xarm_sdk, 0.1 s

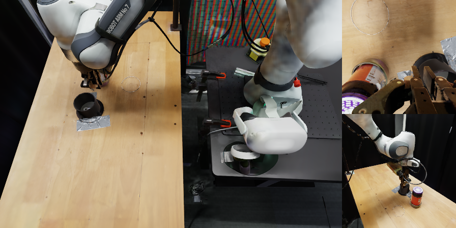R 612 64 113, -2 -1 -100, 6 100 -2, 15. Camera 326 498 761, 3 -46 -89, -100 -8 1
arm.set_servo_cartesian([612.5, 63.8, 113.2, -179.1, -1.0, 176.6])
arm.set_gripper_position(145)

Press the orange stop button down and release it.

arm.set_servo_cartesian([561.1, 37.9, 120.3, -180.0, -0.5, 174.7])
arm.set_gripper_position(146)
